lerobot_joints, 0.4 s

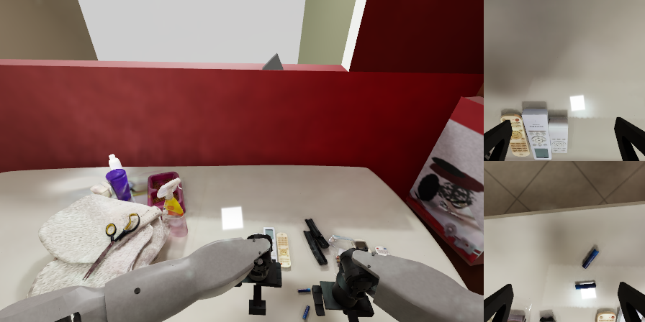R joints -35 -53 63 111 41 34 80, 439 -191 143, 0 0 -100, 5 100 0, 89. L joints 49 31 -78 -95 -52 -28 75, 532 15 125, 18 -1 -98, 5 100 0, 89. Torso joints -178. Base. Head 0 36. Camera 153 58 840, 82 0 -58, 0 -100 0
{"right_j1.pos": -34.7, "right_j2.pos": -53.2, "right_j3.pos": 63.3, "right_j4.pos": 110.8, "right_j5.pos": 41.5, "right_j6.pos": 34.3, "right_j7.pos": 80.4, "right_grip.pos": 99, "left_j1.pos": 49.1, "left_j2.pos": 31.3, "left_j3.pos": -78.5, "left_j4.pos": -94.7, "left_j5.pos": -52.0, "left_j6.pos": -28.1, "left_j7.pos": 74.9, "left_grip.pos": 99, "t1.pos": -178.2, "forward.pos": 0.0, "left.pos": 0.0, "turn_left.pos": 0.0, "pan.pos": 0.0, "tilt.pos": 35.5}

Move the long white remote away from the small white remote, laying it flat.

{"right_j1.pos": -34.6, "right_j2.pos": -53.2, "right_j3.pos": 63.3, "right_j4.pos": 110.8, "right_j5.pos": 41.5, "right_j6.pos": 34.3, "right_j7.pos": 80.4, "right_grip.pos": 99, "left_j1.pos": 49.1, "left_j2.pos": 31.3, "left_j3.pos": -78.5, "left_j4.pos": -94.7, "left_j5.pos": -52.0, "left_j6.pos": -28.1, "left_j7.pos": 74.9, "left_grip.pos": 99, "t1.pos": -178.2, "forward.pos": 19.7, "left.pos": -4.6, "turn_left.pos": 0.0, "pan.pos": 0.0, "tilt.pos": 35.5}
